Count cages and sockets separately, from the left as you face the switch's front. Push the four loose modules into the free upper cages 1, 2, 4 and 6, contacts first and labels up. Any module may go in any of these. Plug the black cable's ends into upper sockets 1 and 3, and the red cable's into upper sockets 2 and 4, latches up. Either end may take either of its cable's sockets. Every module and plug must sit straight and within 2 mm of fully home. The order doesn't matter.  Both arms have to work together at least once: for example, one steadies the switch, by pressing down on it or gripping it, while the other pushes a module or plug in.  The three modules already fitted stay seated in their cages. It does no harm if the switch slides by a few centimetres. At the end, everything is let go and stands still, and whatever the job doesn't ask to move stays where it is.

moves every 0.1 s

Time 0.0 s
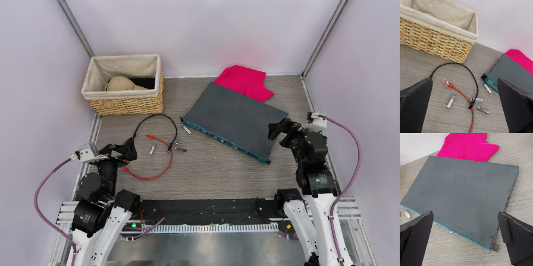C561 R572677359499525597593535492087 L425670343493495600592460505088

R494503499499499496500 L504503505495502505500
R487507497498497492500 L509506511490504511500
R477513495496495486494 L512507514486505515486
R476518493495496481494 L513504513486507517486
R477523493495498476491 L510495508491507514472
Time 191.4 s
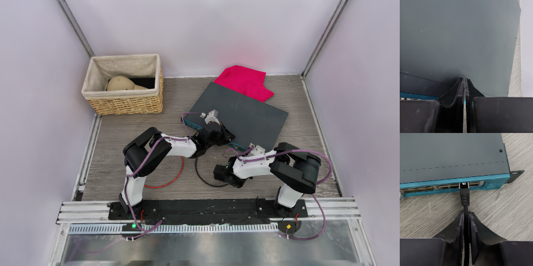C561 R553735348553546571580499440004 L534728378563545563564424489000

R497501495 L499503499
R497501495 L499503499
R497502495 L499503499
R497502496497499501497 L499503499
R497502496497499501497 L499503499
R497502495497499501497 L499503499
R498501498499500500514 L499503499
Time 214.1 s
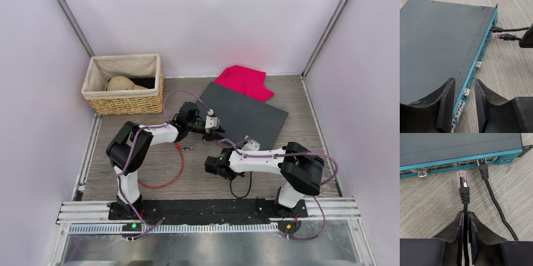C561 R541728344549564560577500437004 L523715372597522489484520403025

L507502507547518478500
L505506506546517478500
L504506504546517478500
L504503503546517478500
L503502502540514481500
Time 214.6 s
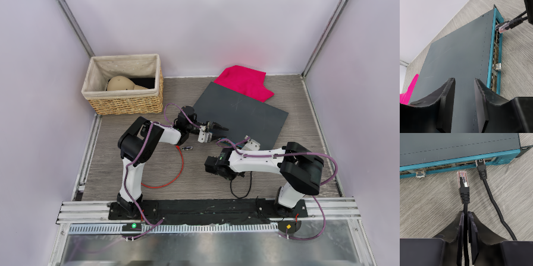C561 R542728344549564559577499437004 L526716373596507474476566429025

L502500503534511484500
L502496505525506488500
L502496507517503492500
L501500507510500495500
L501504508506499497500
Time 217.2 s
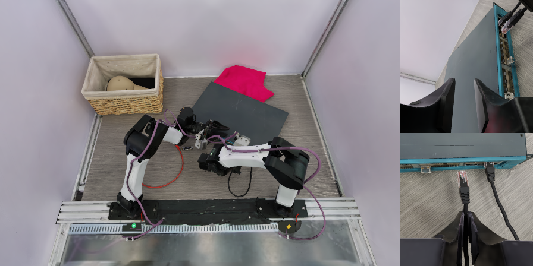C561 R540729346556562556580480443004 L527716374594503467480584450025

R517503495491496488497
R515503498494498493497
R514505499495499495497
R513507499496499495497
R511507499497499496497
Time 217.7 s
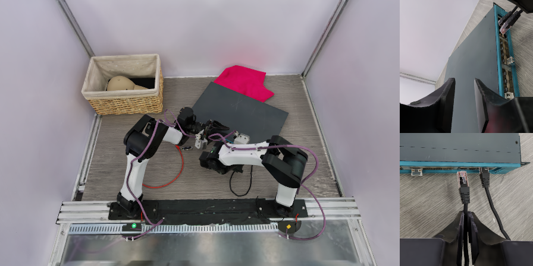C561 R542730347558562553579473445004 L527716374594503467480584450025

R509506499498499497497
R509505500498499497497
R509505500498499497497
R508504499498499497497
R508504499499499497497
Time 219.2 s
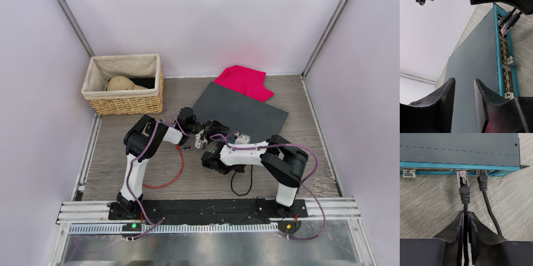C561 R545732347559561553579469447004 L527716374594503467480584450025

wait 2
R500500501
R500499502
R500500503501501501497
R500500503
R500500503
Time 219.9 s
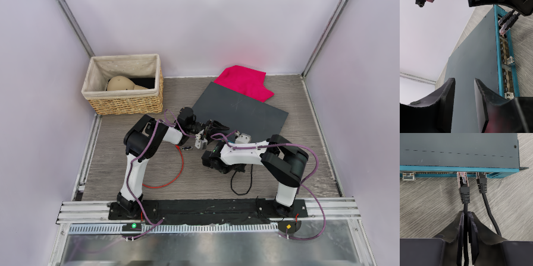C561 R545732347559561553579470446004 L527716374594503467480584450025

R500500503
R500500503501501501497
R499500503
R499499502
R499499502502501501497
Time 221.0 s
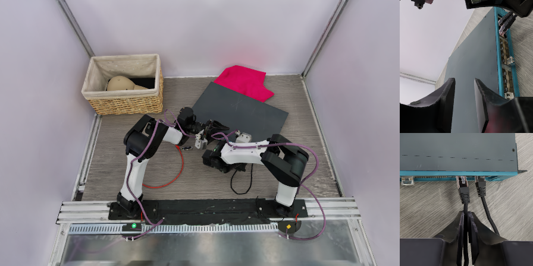C561 R546732348560560553578469446004 L527716374594503467480584450025

R503498499499501499497
R501498500501501500497
R500499501
R499499503502501501497
R499499502
R499499502
R499499502
R499499502
R499499502
R499499502
R499499502
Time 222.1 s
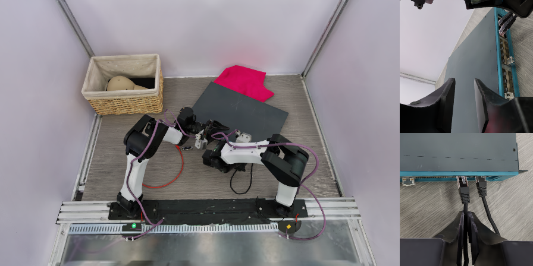C561 R546732348560560553578470445004 L527716374594503467480584450025

R499499502
R500499502
hold
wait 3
L502502502492494507495
R500500502499501500497 L504503505484487514495
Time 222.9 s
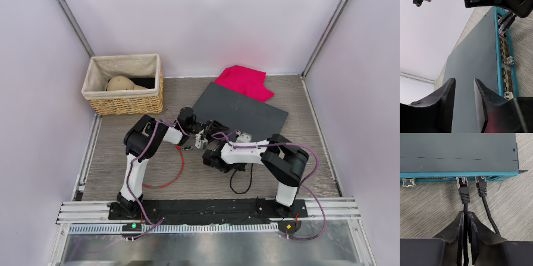C561 R546732349560560553578471445004 L526717375595505469479582447023

R499500502500501499497 L505504507476482521489
R499501502501502499497 L505498507474479524493
R500502501503502498497 L507497505472478525489
R500501501504502498497 L507502504471478527494
R501500500504502498497 L504511504469477528487
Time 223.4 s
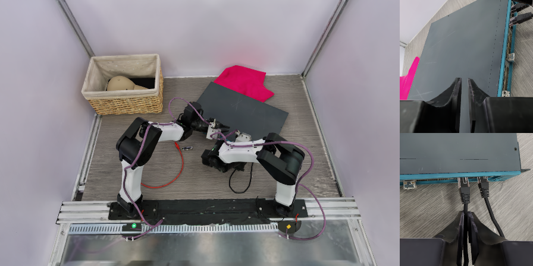C561 R546733349562558552576470442004 L529718380596524490477557421005

R500500500504501497497 L501515503468477528492
R500500499504501497497 L497521499476482522500
R500500499504501497497 L496526495484489515500
R501500498504502497497 L495525492490494509500
R500500497503502498497 L497521491494498505500
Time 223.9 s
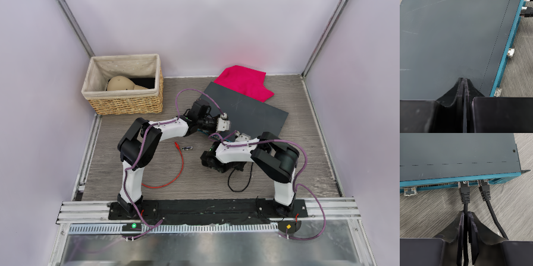C561 R546733350566554553573472438004 L528724382591543500484534407000

R500500496502502498497 L499518491496500503500
R499500496502502498497 L500516490497501502500
R499500497502502498497 L501515489498502501500
R500500497502502497497 L501515489
R500500498502502498497 L501513489
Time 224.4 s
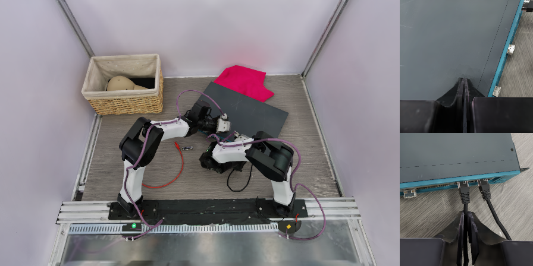C561 R546734351569551552571472435004 L528727382590544500485532406000

R500500499 L501511489
R501499499 L501508489
R501497499 L501507490
R502498499 L501506491
R503498500 L501506491
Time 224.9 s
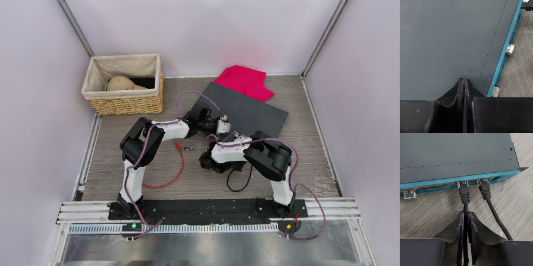C561 R546734351569550552570472434004 L528728382590543501485533407000

R503498501 L500506491498501502500
R503498502 L499506492497501502500
R503498503 L498506494497501502500
R503497504 L497506495497500502500
R503497504 L497506495497500502500
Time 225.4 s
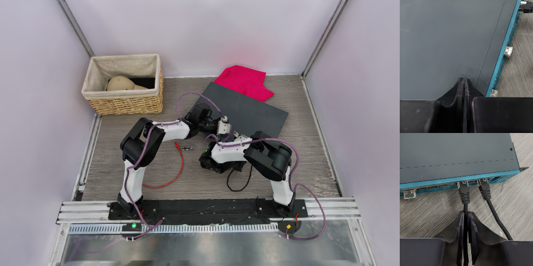C561 R546734351569550552570472434004 L529728381591542500484534407000

R503497504 L497506495497500502500
R503497504 L497506495497500502500
R503497504 L497506495497500502500
R503497503 L497506496497500502500
R503497503 L497505496497500502500
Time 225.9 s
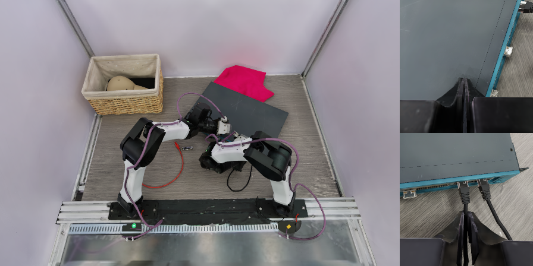C561 R546734351569550552570471435004 L529728381591542500484534407000

R503497504 L497505496497500502500
R503497504 L497505496497500502500
R503497504 L498504496497500502500
R503497504 L498504497497500502500
R503497503 L498504498
R503497503 L498504498
R503497504 L499504499
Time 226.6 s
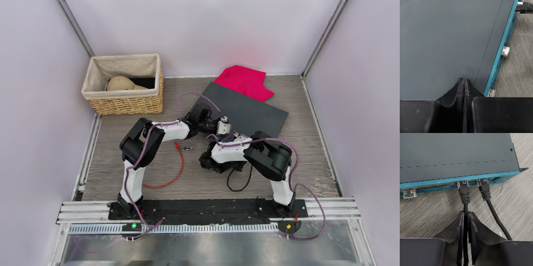C561 R546734351569550552570471435004 L529728380590543499484533407000

R503497503 L499504499
R503497503 L499504500
R503497503 L499504499
R503497503 L499504500
R503497504 L499504500
R503497503 L499504500
R503497503 L499504500
R503497503 L499504500
R501498501 L499504499
R499500498 L499504500
R499500497 L499504500
R498499495 L499504500
R498499495 L499504500
R499499496 L499504500
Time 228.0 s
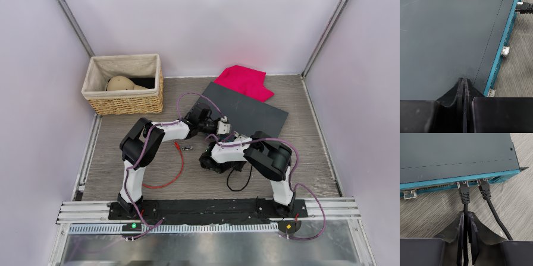C561 R546734351569550552570472434004 L529728380590543499484533407000

R500499496 L499504500
R500499496 L499504500
R499500496 L499504500
R499500496 L499504500
R500500496 L499504500
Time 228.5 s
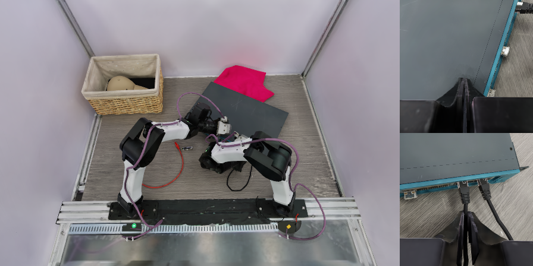C561 R546734351569550552570473434004 L529728380590543499484533407000

R500500496 L499504500
R500500496 L499504500
R500500497 L499504500
R500501497 L499504500
R500501497 L499504500
R500501497 L499504500
R500500498499500500514 L499504500
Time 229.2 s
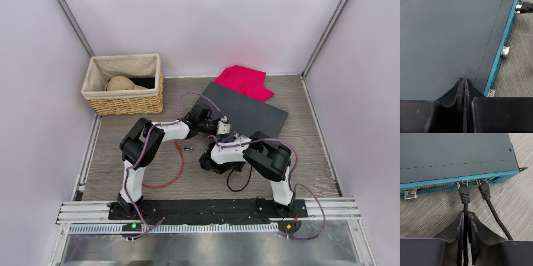C561 R546733351569549553570473434005 L529728380590543499484533407000

R500500500500500500509 L499504500
R500499500500500500508 L499504500
R500498501 L499504500
R500492502 L499504500
R500486502 L499504500
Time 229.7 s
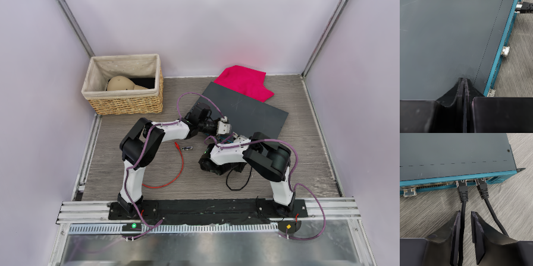C561 R546733350569548554570471435013 L529728380590543499484533407000

R500477502 L499504500
R500469502 L499504500
R500473502501502503500 L499504500
R501479501 L499504500
R502489501 L499504500
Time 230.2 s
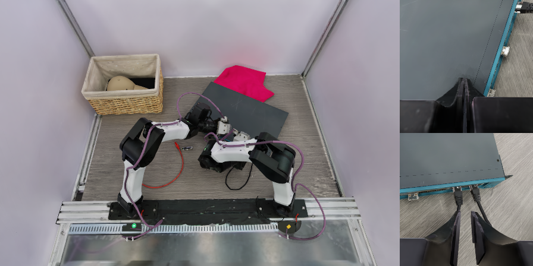C561 R546726350570547554570470435013 L529728380590543499484533407000

R500495502501501503500 L499504500
R498496503502502504500 L499504500
R497497503502502504500 L499504500
R497497503502502504500 L499504500
R498498503502501504500 L499504500
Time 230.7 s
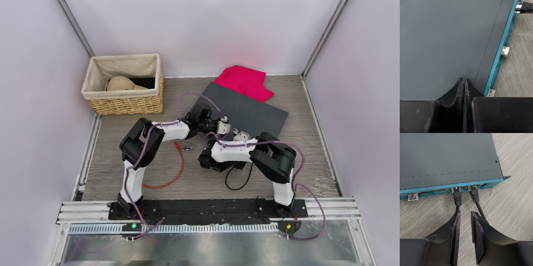C561 R546725350570547554570470435013 L529728380590543499484533407000

R499499502501501503500 L499504500
R499500501 L499504500
R499502500 L499504500
R499503500 L499504500
R499503500 L499504500
R499503500 L499504500
R499503500 L499504500
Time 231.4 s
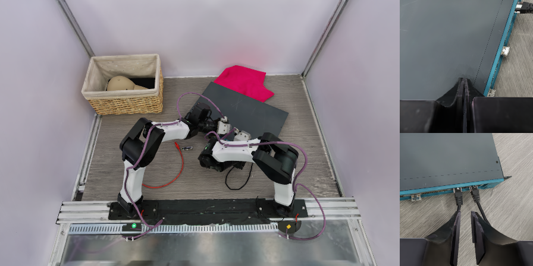C561 R545724350569548554571473435013 L529728380590543499484533407000

R500503500 L499504500
R500502500 L499504500
L499504500
L499504500
L499504500
L499496500
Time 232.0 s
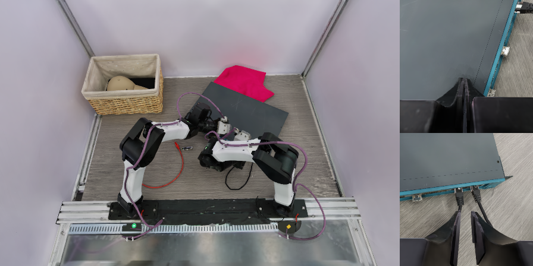C561 R545724351569548554571473434013 L529728380590543499484533407000

L499489500
L495475499499499502514
L493461501500498503506
L474462501498493511508
L457466503498488517500
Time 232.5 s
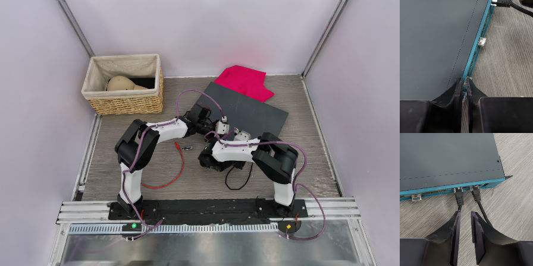C561 R545725350569548554571473434013 L521728372583555492481515403006

R500488500500499500506 L444468508501485521512
R500475500500499501506 L437470513504483523509
R495462504497500511511 L433474518505483524514
R492451508494501521507 L431480520506483526509
R489456512490503531506 L432483520506484526514
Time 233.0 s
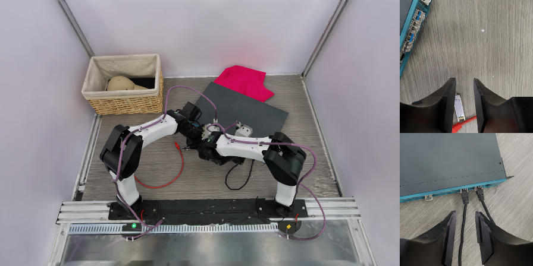C561 R543716353563558551572482433025 L494730363555583491497491400024

R486468513488503536500 L435484521507485526508
R480485513485502538500 L447488526509488520510
R473495513485500540500 L459494530511490515505
R466495515486500543500 L480497535515493506500
R462491516488500546500 L495500537516496500500
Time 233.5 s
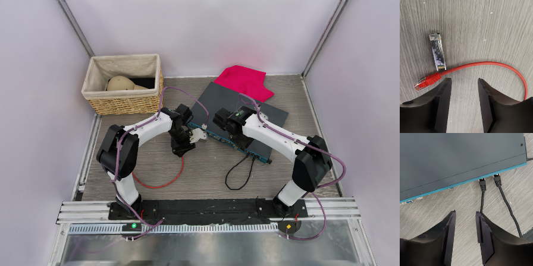C561 R539710359535588533567502426026 L473733358528595487512483402035

R459485517490500548500 L505498537517498496500
R458483518491500549500 L511493541518499494500
R457480519492501550500 L514490543519499492500
R456478519493501550500 L515489544518499492500
R456475520494502551500 L515489543518499492500
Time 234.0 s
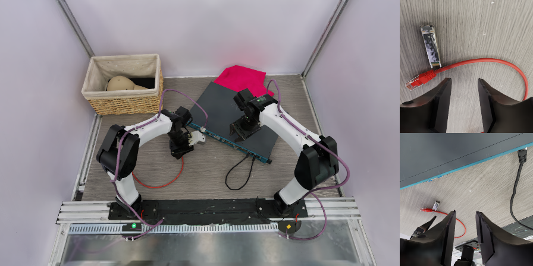C561 R531708366487598517552522417026 L471735357525596487513483402035

R456476520494501551500 L515488543518499492500
R458478520493502550500 L515488541517499492500
R459482519491502550500 L515488537516500492500
R463484515492502543500 L516488532514500492500
R468482513495501537500 L514490525511501493500
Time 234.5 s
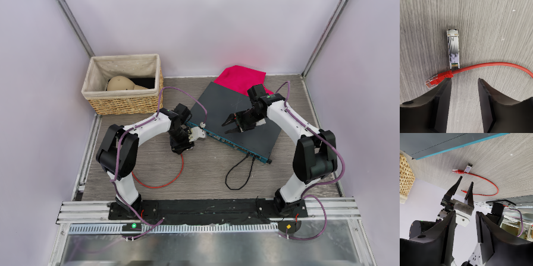C561 R522704374442581510530533410026 L472734364528596496515491401035

R476481508499500526500 L511492518509501495500
R483483505501499518500 L507494511506501497500
R488487502501499512500 L504496506504501498500
R492492500501499509500 L502497502
R494494500501499507500 L501498500
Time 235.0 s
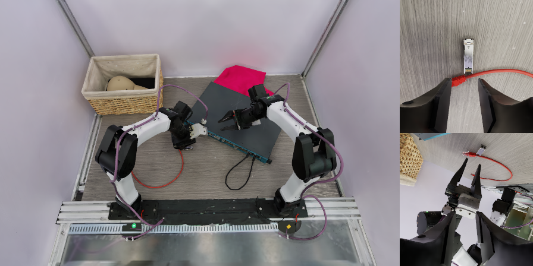C561 R518701375431572510525536410026 L475732368532595502514498401035

R495495500501499506500
R496495500501500505500 L500501497
R496496500501500503500 L500501497
R498497500 L499501498
R499497500 L499501498
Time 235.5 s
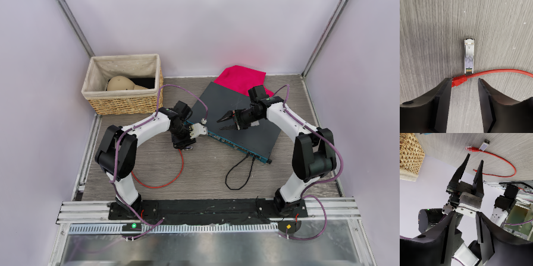C561 R517700375428568509523537410026 L475732368532595503514498401035

R500497499 L499501498
R500498499 L500501498
R500498499 L499501498
R500498499 L499501498
R500498499 L499501498
L499501498
L499501498
L499501499
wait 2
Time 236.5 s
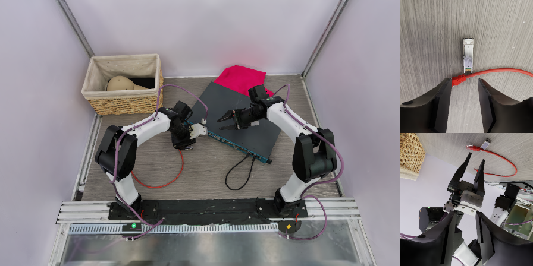C561 R517699375427568510523538410026 L474732368532595502514498401035

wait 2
L503509499
L506517497499501500500
L505521498
L504525497
L502527495
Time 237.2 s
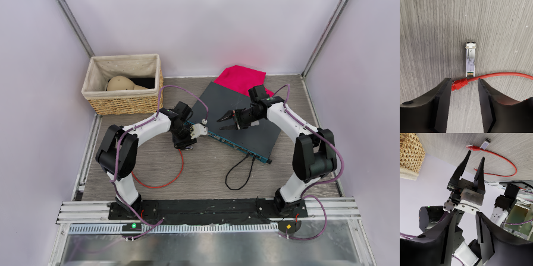C561 R517699375427568510523538410026 L475734369533594503513499401035

L501527495
L501524496
L501522496
L501520494498501501489
L501517493498501501489
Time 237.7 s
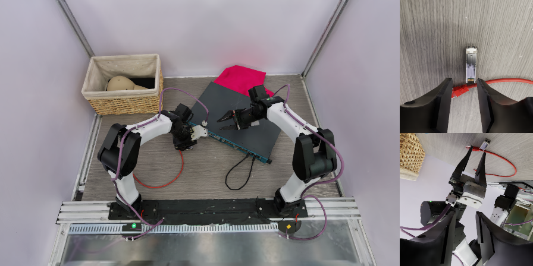C561 R517700375428568510523537410026 L476737369533594503513499401029

L500516493498501501484
L500515492498500501491
L500515493498500501490
L500514493498500501495
L500513494498500501493
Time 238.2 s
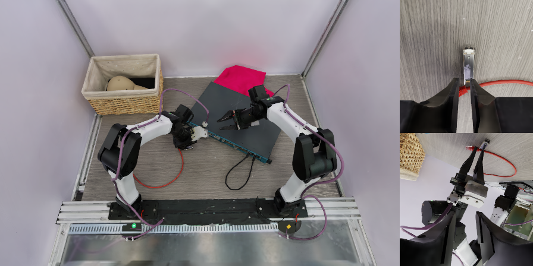C561 R517700375428568510523537410026 L476738368533594503513499401013

L499513494
L499513495498500501488
L499512495498500501490
L498513495498500501495
L498512495
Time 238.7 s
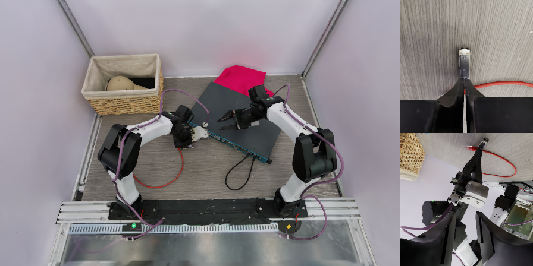C561 R517700375428568510523537410026 L476738368533594504513499401000

L498512495
L498512495
L498512495
L498512495
L498512495
L498512495
L498512495
L498512495
L498512495
L498512495
L498512495
L498512495
L498512495
L498512495
L498512495
L499501498499500501500
L500490500500500500500
L498489498
L497488497498500501500
L496485496498500501536
L495481495497500502536
L497481497498500501529
L499481500
